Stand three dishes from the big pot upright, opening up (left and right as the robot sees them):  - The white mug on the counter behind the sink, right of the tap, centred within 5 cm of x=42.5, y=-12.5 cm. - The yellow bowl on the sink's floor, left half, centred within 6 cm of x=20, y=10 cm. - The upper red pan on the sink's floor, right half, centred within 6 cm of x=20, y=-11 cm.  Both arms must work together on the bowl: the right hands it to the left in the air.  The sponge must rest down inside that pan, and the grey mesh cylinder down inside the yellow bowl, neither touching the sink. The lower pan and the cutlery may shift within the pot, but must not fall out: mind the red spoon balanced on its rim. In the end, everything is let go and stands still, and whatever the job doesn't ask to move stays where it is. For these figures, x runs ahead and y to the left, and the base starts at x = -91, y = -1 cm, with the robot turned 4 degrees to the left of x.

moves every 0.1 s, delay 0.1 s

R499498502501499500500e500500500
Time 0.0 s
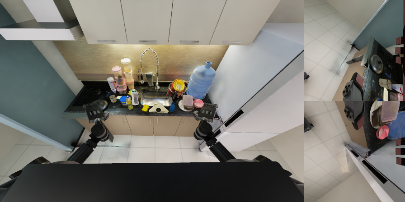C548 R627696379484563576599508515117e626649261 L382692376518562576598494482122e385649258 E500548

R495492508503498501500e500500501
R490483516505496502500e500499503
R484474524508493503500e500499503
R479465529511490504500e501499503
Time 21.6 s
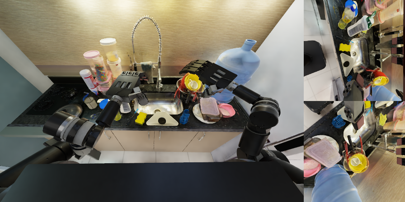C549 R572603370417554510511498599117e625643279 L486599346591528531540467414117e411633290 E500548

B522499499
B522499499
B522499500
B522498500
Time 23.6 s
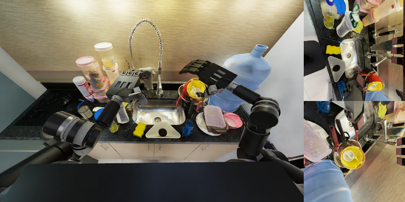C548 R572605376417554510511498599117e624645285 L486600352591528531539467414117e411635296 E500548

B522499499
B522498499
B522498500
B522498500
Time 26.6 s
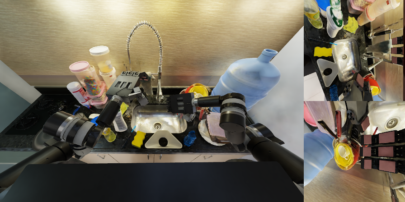C547 R554632352503599489467512594016e615629299 L487596346591528532540467414117e412631289 E500548

R486527487496485478491
R489527491496486478500
R490528493496486478496e470497500
R494530497495487477500e469499497
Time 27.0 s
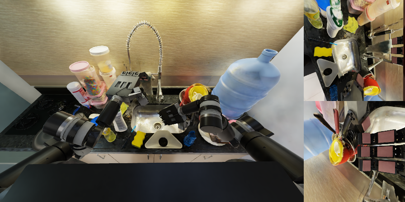C547 R549644347539591489454530583002e606626303 L487596346591528532540468414117e412631289 E500548

R496531499494488478500
R502527505495490480500
R506525509495492482500
R507519509496495486500e482501495
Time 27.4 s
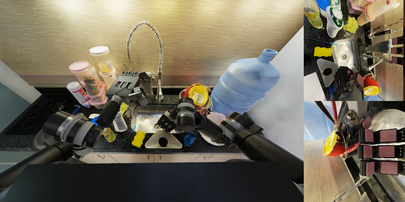C547 R549657348568573492454552572000e596624303 L487596346591528532540468414117e412631289 E500548

R507514508497497490500e482505490
R502509502498499496500
R500503500
hold
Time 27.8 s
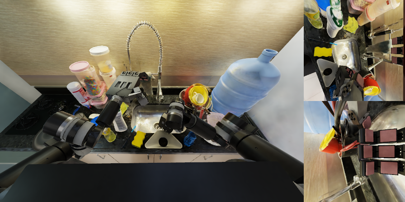C547 R551662351577564492457559568000e591624302 L487596346591528532540468414117e412631289 E500548

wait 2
R503500505
R506500509
R506499510500499500500
R506498509e497503496
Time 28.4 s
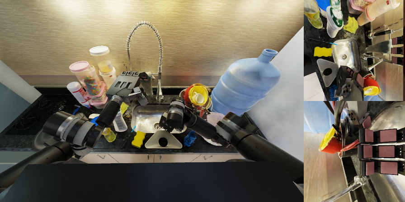C547 R552662353577564493457559568000e592623303 L487596346591528532540468414117e412631289 E500548

R506498508e494504495
R504499506
R504497507
R504496507
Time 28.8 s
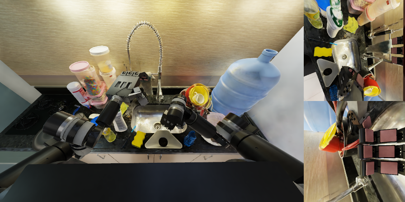C547 R554660357577564493457559568000e591623302 L487596346591528532540468414117e412631289 E500548

R505497507
R505497508e495501497
R505497508e493501497
R504498505
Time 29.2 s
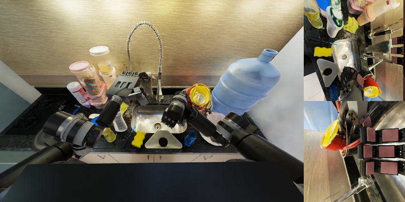C547 R556659360577564494457559568000e591622303 L487596346591528532540468414117e412631289 E500548

R504497507
R504497508
R503498504
Re496502497
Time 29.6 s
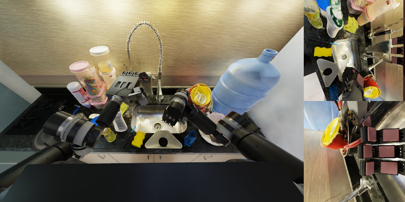C547 R558657363577564493457559568000e591622304 L487596346591528532540468414117e412631289 E500548

Re496502497
hold
hold
hold
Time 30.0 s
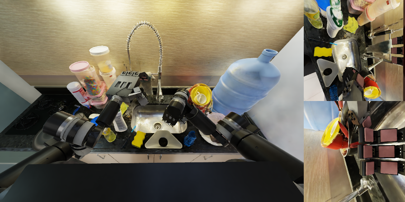C547 R558657363577564493457559568000e590622303 L487596346591528532540468414117e412631289 E500548

hold
R494501491
R488501481
R486499478500500501500
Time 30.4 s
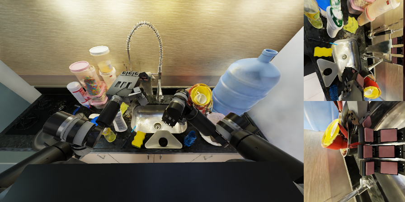C547 R556657360577564493457559568000e589623302 L487596346591528532540468414117e412631289 E500548

R485497477501501502500
R489482480505505510500
R493467483508508518500
R498463490509509522500
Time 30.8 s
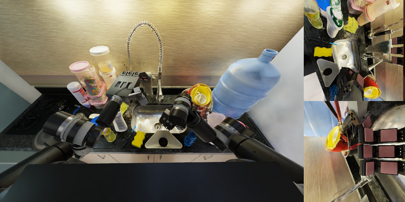C547 R551651351569572492455551573000e587626297 L487596346591528532540468414117e412631289 E500548

R502463495510509524500
R507465501509508524500
R511468506509507525500
R516471511509507525514
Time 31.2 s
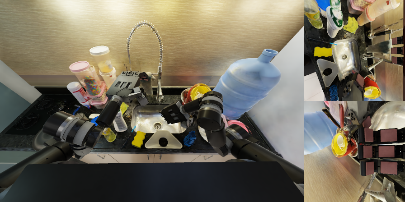C547 R553635350537593497451522585000e591631293 L487596346591528532540468414117e412631289 E500548

R519474515508507525507
R523477520507506526504
R527481524506505526507
R531486526505505526510
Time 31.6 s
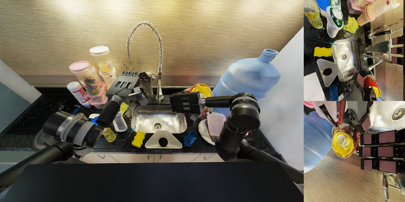C547 R560623358497600507456492590012e600636288 L487596346591528532540468414117e412631289 E500548

R534489528505504526509
R536495530504503526506
R537500532504503527500e513509482
R539506534504501527500
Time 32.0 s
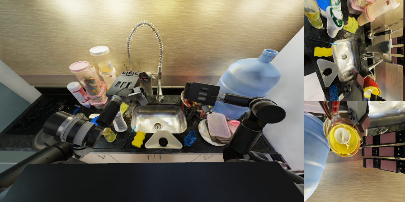C547 R572618369462592515466472590025e608641280 L487596346591528532540468414117e412631289 E500548

R539511534504500527500
R535515531505499524500
R530518528505498521500
R523516523504498517500
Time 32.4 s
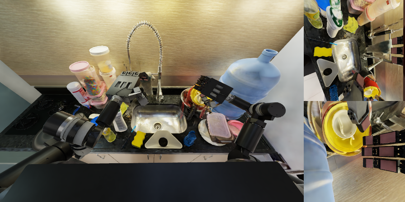C547 R589622386427565521482452586025e614642277 L487596346591528532540468414117e412631289 E500548

R516514517504498512500
R508508509502499506500
R502502502
hold
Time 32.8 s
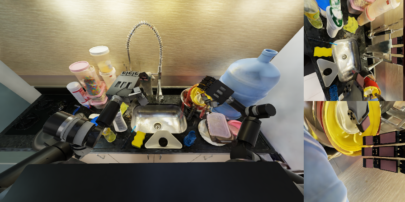C547 R595626392418553522488446583025e618640281 L487596346591528532540468414117e412631289 E500548

hold
R499508502498498498500
R497516503496496496500
R498515504497497497500
R498512504498498498500
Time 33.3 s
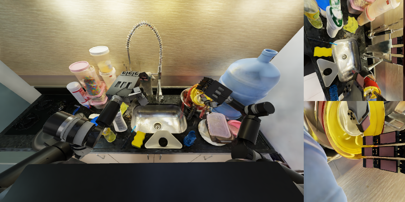C547 R594630393419556518483449585025e620639283 L487596346591528532540468414117e412631289 E500548

R498509504
R498507503
R498507503
R499507503
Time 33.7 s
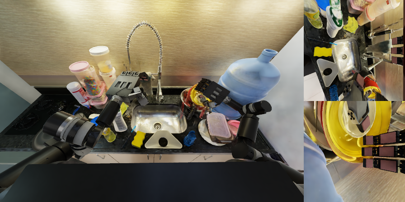C547 R594633395420557516482450585025e621638284 L487596346591528532540468414117e412631289 E500548

R500500500 B500500500
R500500500
R501499499
R501497498
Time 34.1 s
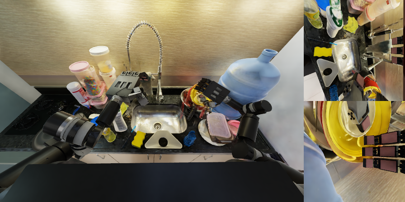C547 R594633395420557516481451585025e621637284 L487596346591528532540468414117e412631289 E500548

hold
hold
hold
R502500500500505503500
R504500501500510506500
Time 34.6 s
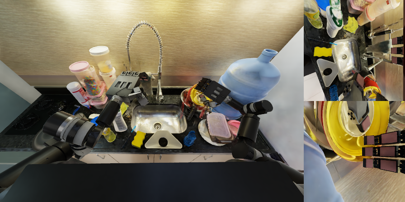C547 R594632394419557517483451585025e620638283 L487596346591528532540468414117e412631289 E500548

R504502500500511508500
R505502500499512508500
R503502500499510506500
R501503500499507505500
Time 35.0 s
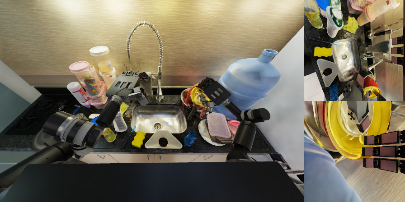C547 R597632395418548531504450587025e612642276 L487596346591528532540468414117e412631289 E500548

R500505501499503503500
R499506502
R499505503
R499505503
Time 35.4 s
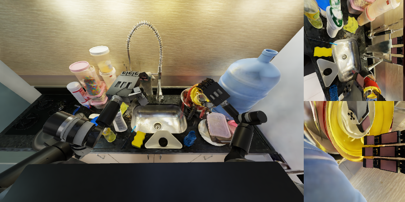C547 R596634396418545534509451587025e609643274 L487596346591528532540468414117e412631289 E500548

R500503503500500500496
R500500502
R500499502500500500494
R501499502500500500493
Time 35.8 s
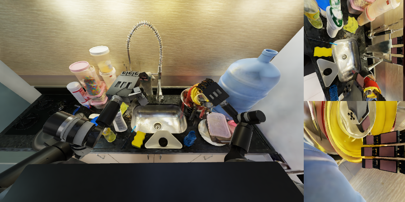C547 R596635397418545534509451587020e609643274 L487596346591528532540468414117e412631289 E500548

hold
R501499501
R501498501500500500489
R500498501500500500489
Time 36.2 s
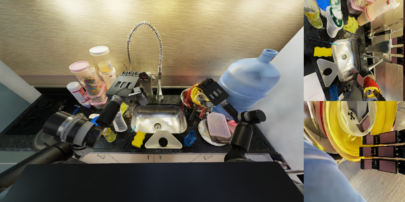C547 R597634397418545534509451587007e609642275 L487596346591528532540468414117e412631289 E500548

hold
hold
hold
hold
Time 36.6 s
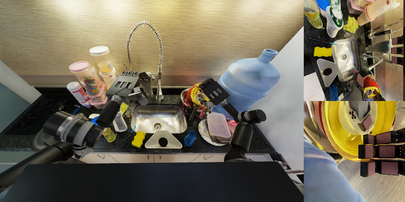C547 R597634398418545534509452587000e609642275 L487596346591528532540468414117e412631289 E500548

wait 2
R501496497
R503491495
R503490495
R503489495
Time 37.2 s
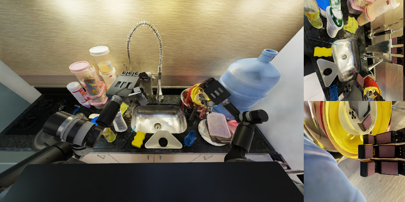C547 R597631396418545534509452587000e609643275 L487596346591528532540468414117e412631289 E500548

R503484494
R502480494
R502479495
R503478496
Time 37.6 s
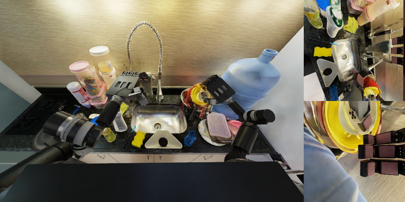C547 R598623394417545534509452587000e609643274 L487596346591528532540468414117e412631289 E500548

R503477496
R502478496
R501489498
hold
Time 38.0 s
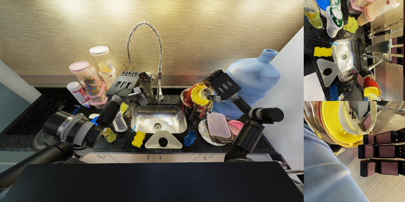C547 R599614392417545534509452587000e609642275 L487596346591528532540468414117e412631289 E500548

hold
hold
R485491499497504501500
R470481498494508502500
R453481502495511502500
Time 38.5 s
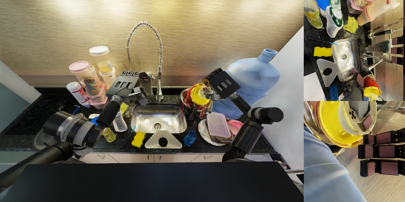C547 R595611392419546536514455588000e603642274 L487596346591528532540468414117e412631289 E500548

R442483507495514502500
R439497515497515502500
R441509522500515501500e450490476
R449526527498514500500e474496481
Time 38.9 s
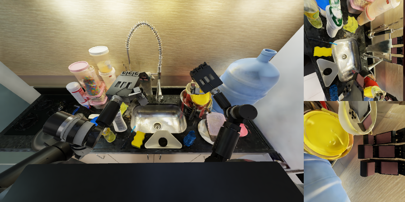C547 R573608397428546552536460585000e577638267 L487596346591528532540468414117e412631289 E500548

R458537530498514498500
R467543531497513499500
R473548531495512499500e521507518
R478551528493512498500e537510530
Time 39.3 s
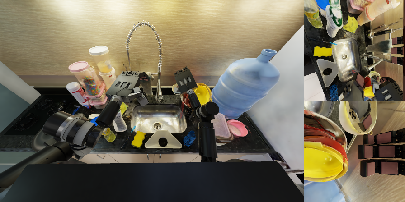C547 R556624411443550565554463576000e571636265 L487596346591528532540468414117e412631289 E500548

R482551525492512497500
R485541519493511497500
R487532515494509497500e499483533
R488525511495507499500e494482527
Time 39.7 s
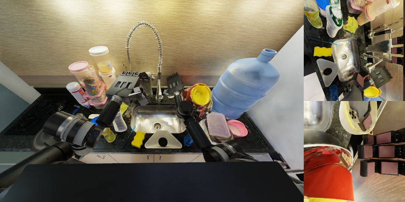C547 R549645420457559568566469568000e580635279 L487596346591528532540468414117e412631289 E500548

R490518508496506499500
R494509504498503499500
R497500501
hold
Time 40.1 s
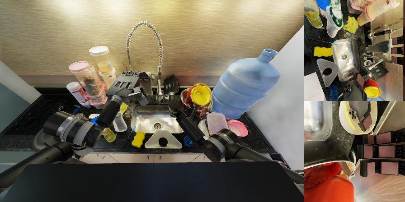C547 R546651423462563568571472565000e576629287 L487596346591528532540468414117e412631289 E500548

hold
hold
R501507501
R501514502500500498500
R501515502
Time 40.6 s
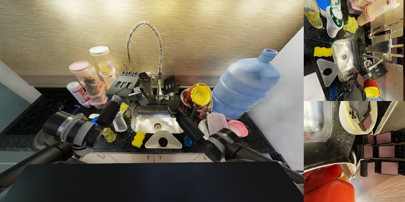C547 R546653423462562568571472565000e577629287 L487596346591528532540468414117e412631289 E500548

R500514502
R500510501500499499500
R500507500
R500507500
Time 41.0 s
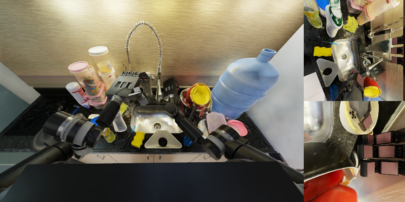C547 R546658424464563568570470565000e577628289 L487596346591528532540468414117e412631289 E500548

R499507500
R499503501500500500514
R500500503500500500508
R502498504
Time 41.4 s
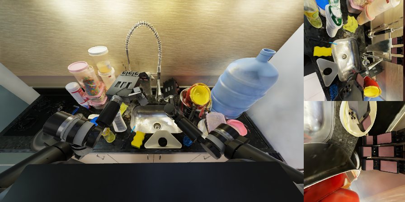C547 R546660424464563568570470565009e577627290 L487596346591528532540468414117e412631289 E500548

R502497503
R502496503500500501510
R502494503500500503511e510504503
R500492501500499504507e511506501
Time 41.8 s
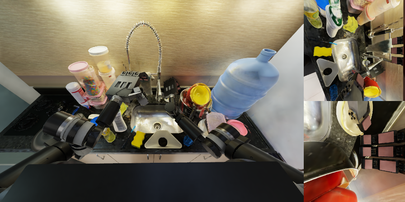C547 R547659425463563568570471565016e578627291 L487596346591528532540468414117e412631289 E500548

R499490500501499503506
R499490498
R497489497
R497494498
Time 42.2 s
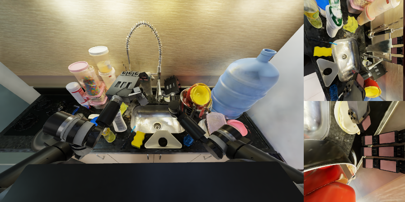C547 R547654425461561568570472565022e580629290 L487596346591528532540468414117e412631289 E500548

hold
hold
hold
R506488497501499501505
R512476494502498502505
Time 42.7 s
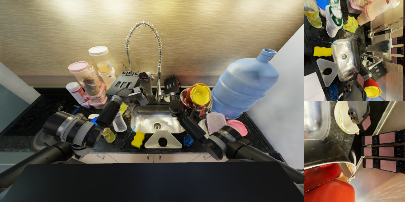C547 R547651424460561568570472566024e580630288 L487596346591528532540468414117e412631289 E500548

R517463488503499504500
R519452483505499504500
R517453473506502506509
R515455463506505506508
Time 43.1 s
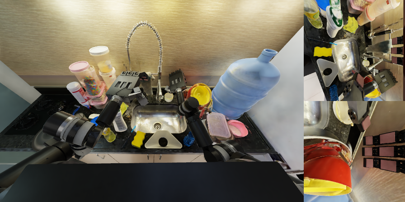C547 R554633418457555572570471565030e580636277 L487596346591528532540468414117e412631289 E500548

R515463456504508508511e490511465
R518471451503510510511e498512469
R524478450503511510511
R531488449501512512509
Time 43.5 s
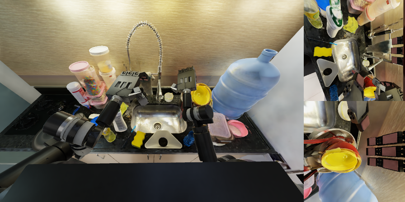C547 R563617399461545580582477553048e576640262 L487596346591528532540468414117e412631289 E500548

R533507456499509513500e509512470
R534524463498507514500e523517473
R526529478499503509500
R516531490499499506500
